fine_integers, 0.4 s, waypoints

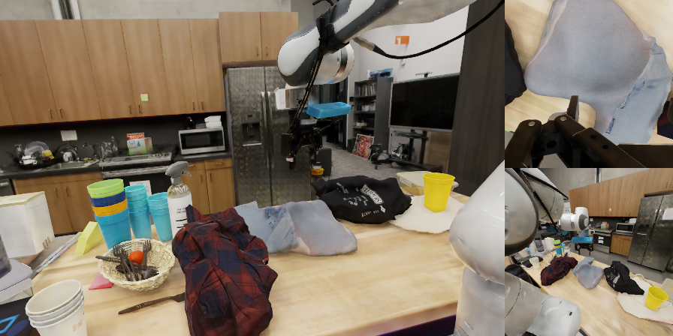R 413 132 238, 1 0 -100, -40 92 -1, 84. Camera -210 433 418, 94 -23 -25, -25 -96 -7
41331,13206,23771,-6398,30686,-76,8429

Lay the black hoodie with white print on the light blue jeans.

46834,-2412,23392,-9213,30012,-5,8860
